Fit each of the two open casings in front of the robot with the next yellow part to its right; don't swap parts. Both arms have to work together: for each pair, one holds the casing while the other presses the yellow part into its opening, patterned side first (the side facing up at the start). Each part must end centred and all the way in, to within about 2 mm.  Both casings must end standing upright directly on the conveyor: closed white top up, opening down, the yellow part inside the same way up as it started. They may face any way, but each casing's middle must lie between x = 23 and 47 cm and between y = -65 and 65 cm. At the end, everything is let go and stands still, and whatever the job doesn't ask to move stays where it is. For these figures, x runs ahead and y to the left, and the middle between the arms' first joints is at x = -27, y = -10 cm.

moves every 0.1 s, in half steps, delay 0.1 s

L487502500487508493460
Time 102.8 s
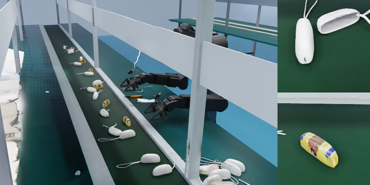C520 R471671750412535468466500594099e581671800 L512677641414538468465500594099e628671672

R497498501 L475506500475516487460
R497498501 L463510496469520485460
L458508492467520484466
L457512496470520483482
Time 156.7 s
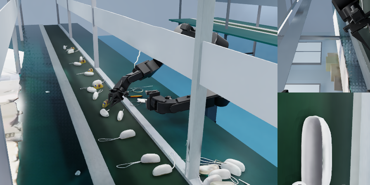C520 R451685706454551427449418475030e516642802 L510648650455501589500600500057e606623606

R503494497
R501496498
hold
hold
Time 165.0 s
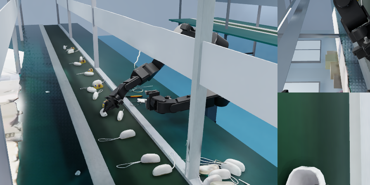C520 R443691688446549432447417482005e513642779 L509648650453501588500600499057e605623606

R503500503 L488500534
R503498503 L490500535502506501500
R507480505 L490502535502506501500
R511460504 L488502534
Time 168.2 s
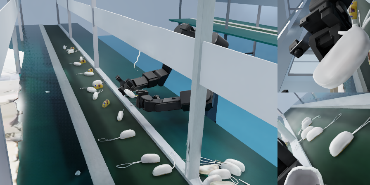C520 R479662698498502400426567503003e537660795 L497659685460500592500600500057e587637620

R517496500498500440498 L487496514
R519492500493500434498 L486494516
R511490504492502413498 L484496516500502500500
R509488505496502446498 L487494512
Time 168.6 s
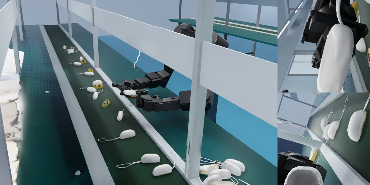C520 R480664697499504400475597504003e541663794 L496660687461500592501600500057e586638621

R509484505494500487498 L488494509
R504492506 L490494503
R504496508 L490494503
R504498506 L490494503
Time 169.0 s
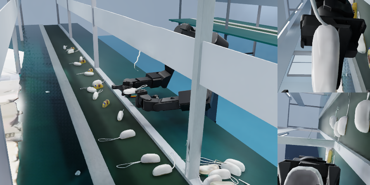C520 R481662697500503400489599503003e543664793 L495660688461500592501600500057e585638622

R504498506 L490492503
R504498506 L492494504
R505500504 L497498503
R503500503
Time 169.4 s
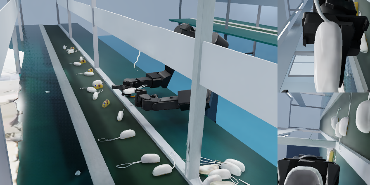C520 R481662698499502400489599502003e543664793 L494659688461500592500600500057e584638622

hold
hold
hold
hold
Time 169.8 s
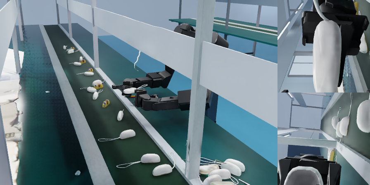C520 R481662698499502400489599502003e544664793 L494659688461500592500600500057e584638622

hold
L491502526499508504500
L485504548498512506500
L480500557501512504500
L491500531501506503500
L489502513
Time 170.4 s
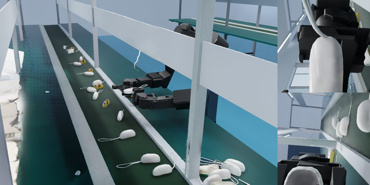C520 R481662698499502400490599502003e544664793 L492659697468500595498600500057e578639626

L491504514
L492502523
L493498525
L495500515
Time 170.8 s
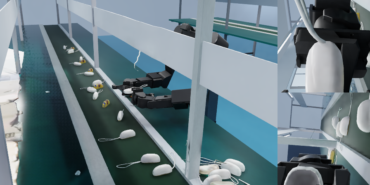C520 R481662698499502400490599502003e544664793 L490660701468500595497600500057e576640628

L495500509
L495502509
L495500513
L496500511
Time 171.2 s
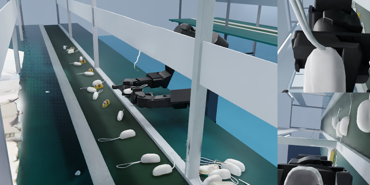C520 R481662698499502400490599502003e544664793 L489660703468500595497600499057e575641630

L497500508
L496500505
L497500503500500500460
L499500502500500500460
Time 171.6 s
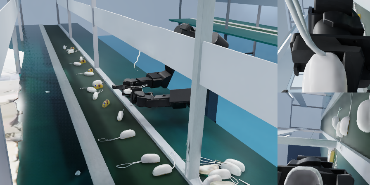C520 R481662698499502400490599502003e544664793 L489660705468500595497600500050e574641631

L500502500500500500474
L501502498498500499488
L501502498498500499488
L501502498500500500488
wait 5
R503500499500500500514
R501500498500500500513
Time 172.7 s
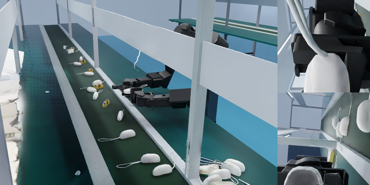C520 R481662698499502400490599502004e544664793 L489659705468500595497600499029e574641631

R501500498500500500511
hold
hold
hold
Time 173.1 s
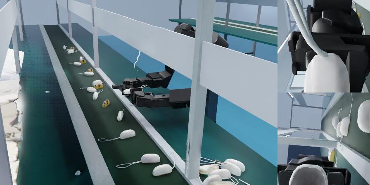C520 R481662698499501400489599502014e544664793 L488660705468500595498600499029e574641631

hold
R497502516
R491502531
R484502552 L502492488510490508490
R476502570 L503484473520480515490
R474510563510502514540 L500482470525476513490
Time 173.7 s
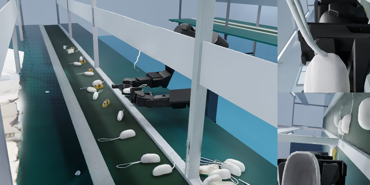C520 R480662703501501400490600501014e544664796 L488657704464494593492600503029e575642631

R477514547516500527540 L493474478525478513490
R475520540521498531525 L482456485524478517490
R470524543521498531507 L476450496526476517490
R465524545521498531500 L482458509528478516490
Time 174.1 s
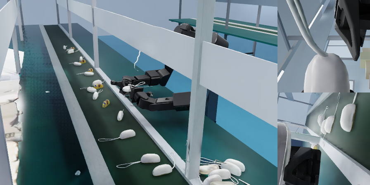C520 R477664713500510400472595509052e542661803 L485651699450475583478596516029e579647634

R459518545521498531500 L486470510528478516490
R458520549521498531500 L490488505516488508490
R459522551521500531500 L495506502505496498490
R458526553521500531500 L498508493
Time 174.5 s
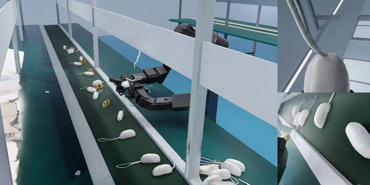C520 R472669721499523403450584520053e538657809 L482644700445458572466590527029e579652641

R458524553521498531500 L500506494
R454524554521500531500 L501506496
R453522556521500531500 L501506496
R455524556521500531500 L501506496
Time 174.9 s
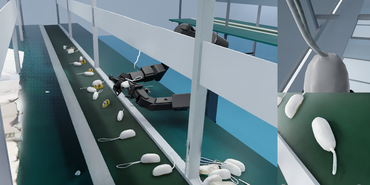C520 R466674730494535406431566529053e535653814 L482644700445458572467590527029e579652641

R455522556519500530500 L501504498
R456522554519500530500
R456522554521500531500
R456518552519500530500
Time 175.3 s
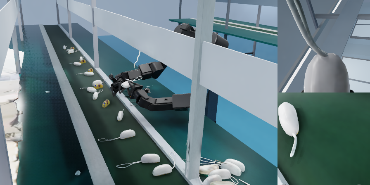C520 R460680740487545411417544534053e532649818 L482644700444458572467591527029e579652641

R458514549518500527500
R467506533511502517500
R471502528509502516500
R474504527512500519500
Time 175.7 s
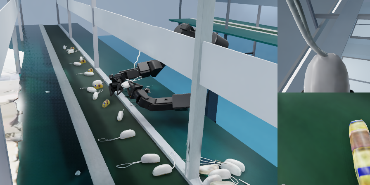C520 R456684746480550416411526537053e530646821 L482644700444458572467591527029e579652641

R470500530511500517500
R472498524510500514500
R475498517508500513500
R480502514508500513500
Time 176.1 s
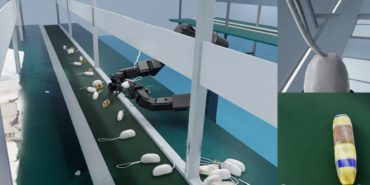C520 R453686750475553419408514537053e529645822 L482644700444458572467591527029e579652641

R480504516510500514500
R478502515510500514500
R478496514508500513500
R482492509505500510500
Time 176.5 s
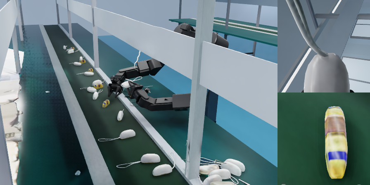C520 R451688751471554421407504537053e529644822 L482644700444458572467591527029e579652641

R487488508504500506500
R487488506
R488488504
R488488504
R488488504
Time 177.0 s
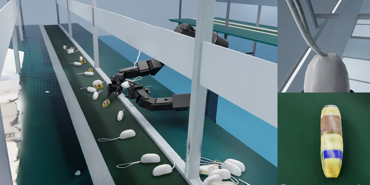C520 R450689752470555422407502537053e529644823 L482644700444458572467591527029e579652641

R490488505
R495494502
hold
hold
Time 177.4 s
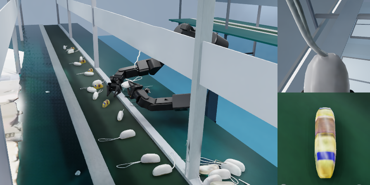C520 R449687752469555422407500537053e528643822 L482645700444458572467591527029e579652641

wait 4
R493514485
R487526472
R486532468
R495536466498500493500
R496534475498502493500
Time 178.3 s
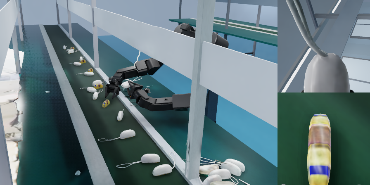C520 R446690748469555423407498536053e525642819 L482645700444459572467591527029e579652641

R496526482
R499522485
R499520485
R499518485
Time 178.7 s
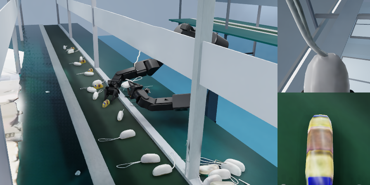C520 R445693745469555423407499537053e523642815 L482645700444459572467591527029e579652641

R499518485
R500518483
R501516485
R501512490
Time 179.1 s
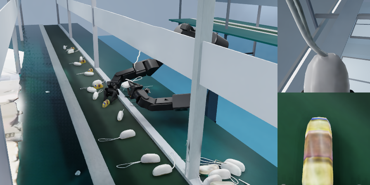C520 R444694743469555423407499537053e521642813 L482645700444459572467591527029e579652641

R504512495
R504512495
R504510495
R504510495
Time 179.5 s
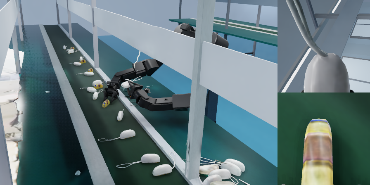C520 R444695743469555423407499537053e521642813 L482645700444459572467591527029e579652641

R504508495
R503504497
hold
hold
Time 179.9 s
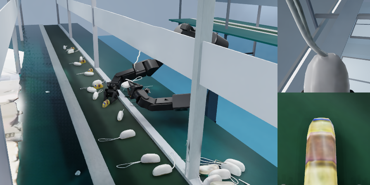C520 R444696742469555422407500537053e521642812 L482645700444459572467591527029e579652641

hold
R504504501500500500479
R504504501500500500479
R506506502500500500472
R504502501500500500484
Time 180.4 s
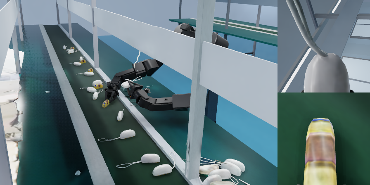C520 R444695742469555422407500537027e521642812 L482645700444459572467591527029e579652641

R502502501502500501492
R502500501500500500494
R504500499500498500494
R502500501500500500494
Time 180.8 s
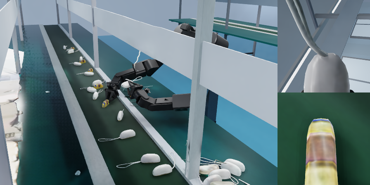C520 R444695742468555422407500538021e521642812 L482645700444459572467591527029e579652641

R502480501500500500504
R502456501
R504450501502496518500
R499452508508494532500
R509458510513490536500
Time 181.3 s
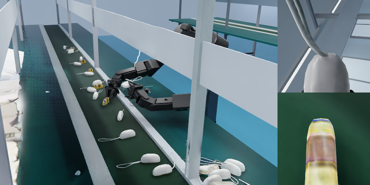C520 R444689741467555424407493536021e523643814 L482645700444459572467591527029e579652641

R514456503512488538500
R524454493511488536500
R526456492511488536500
R529456489513488536500
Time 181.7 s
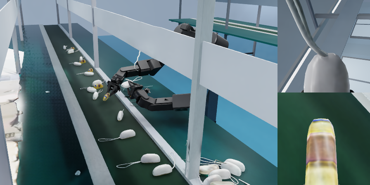C520 R446681742457552426411466529021e527644820 L482645700444459572467591527029e579652641

R531454490513488536500
R534452487511488536500
R536454487511488536500
R539454484513488536500
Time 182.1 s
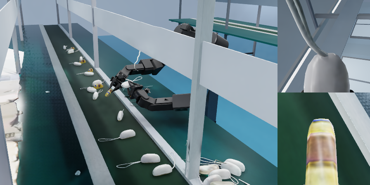C520 R450673740448546428421441519021e531644825 L482645700444459572467591527029e579652641

R540456482512488534500
R541452480511488536500
R540456482513488534500
R545458482513488534500
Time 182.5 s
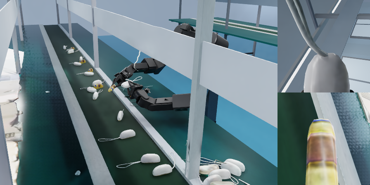C520 R456663736442538428439421508021e534643829 L482645700444459572467591527029e579652641

R542456483512488534500
R545460482512488534500
R540460482512490534500
R543464479512488532500
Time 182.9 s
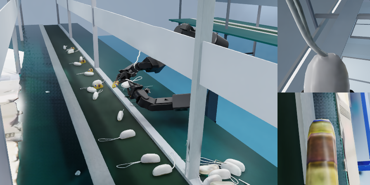C520 R462654733438528427462408497021e535642832 L482645700444459572467591527029e579652641

R541464478513488534500
R541464480512488534500
R539464480512490534500
R536468481512490534500
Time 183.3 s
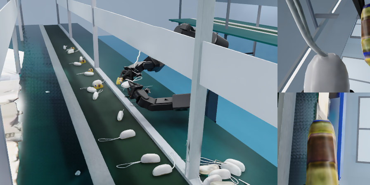C520 R469647729437519425487402487021e535640834 L482645700444459572467591527029e579652641

R534468480512488534500
R530470481513490534500
R528468480513490534500
R521466476511490536500
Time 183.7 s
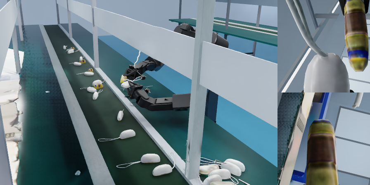C520 R476643725438511422512404477021e534638834 L482645700444459572467591527029e579652641

R515468476511490536500
R507484486506494519500
R501492485500498506500
R497496484
